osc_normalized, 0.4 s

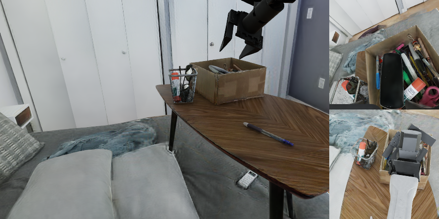R 600 29 171, 81 9 -58, -20 -89 -41, 73. Camera -58 474 304, 88 -26 -39, -31 -95 -6

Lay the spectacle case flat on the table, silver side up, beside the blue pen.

[0.120, 0.009, -0.031, 0.046, -0.006, -0.027, -0.98]
